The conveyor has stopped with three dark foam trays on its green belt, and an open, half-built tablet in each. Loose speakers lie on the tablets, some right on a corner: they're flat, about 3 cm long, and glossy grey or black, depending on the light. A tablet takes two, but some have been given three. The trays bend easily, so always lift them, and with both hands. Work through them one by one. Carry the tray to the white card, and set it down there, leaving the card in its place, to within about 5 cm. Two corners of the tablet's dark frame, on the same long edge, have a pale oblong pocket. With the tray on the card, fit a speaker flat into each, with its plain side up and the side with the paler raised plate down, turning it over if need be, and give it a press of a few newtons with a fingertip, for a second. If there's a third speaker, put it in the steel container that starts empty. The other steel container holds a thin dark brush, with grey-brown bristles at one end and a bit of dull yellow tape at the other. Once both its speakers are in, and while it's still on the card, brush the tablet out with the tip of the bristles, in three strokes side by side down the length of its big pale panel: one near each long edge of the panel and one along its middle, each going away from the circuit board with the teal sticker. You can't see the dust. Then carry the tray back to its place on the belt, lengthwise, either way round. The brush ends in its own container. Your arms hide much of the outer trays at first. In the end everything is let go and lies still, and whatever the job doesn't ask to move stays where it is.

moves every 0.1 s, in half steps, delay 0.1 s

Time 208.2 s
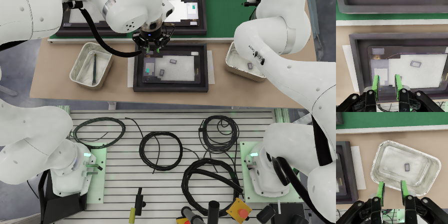C572 R574707384500599517600500502027e593615258 L486718386501600500600499498026e396613315

L506468494506504496500e502488468
L508468492506504496500e504488464
L511470491506504496500e508488460
L511472489506506498500e512488459
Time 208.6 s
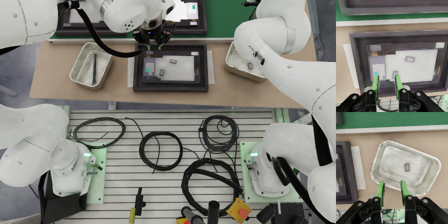C572 R574707384500599517600500502027e593615258 L488711384504600504600496495026e396611309

L511480485506506498500e518488457
L511486481504506500500e522490459
L511498481502506500500e526492463
L511506481502506502500e530494469
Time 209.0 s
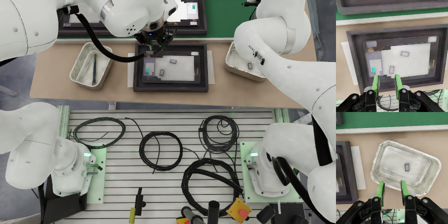C572 R574707384500599517600500502027e593615258 L490708380504600507600496491026e399609301

L511514481500506504500e533496474
L511522481498506504500e535498478
L511528481496506504500e535498484
L509532478496506502500e531500490
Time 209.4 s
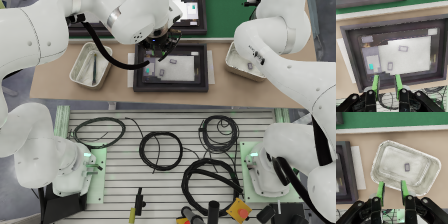C572 R574707384500599517600500502027e593615258 L492712376502600506599499487026e405608297

L507534480496506502500e526502493
L507532482494506502500e524502497
L507530484494504502500e522502501
L507524486496502502500e518502503
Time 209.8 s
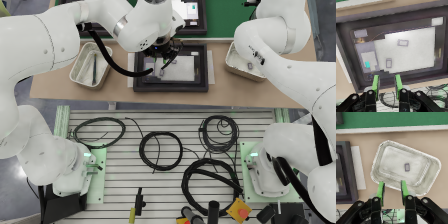C572 R574707384500599517600500502027e593615258 L493718372500600501599500483026e410608296

L505518490496502500500e512502501
L502512494e508502500
L502506500e504500502
hold
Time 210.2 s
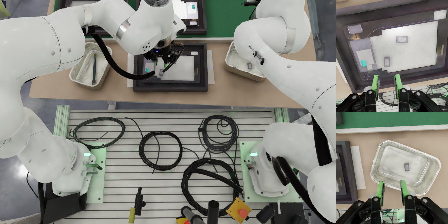C572 R574707384500599517600500502027e593615258 L494721370500600500598500482026e411609296

hold
hold
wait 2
L500514500
L500526498
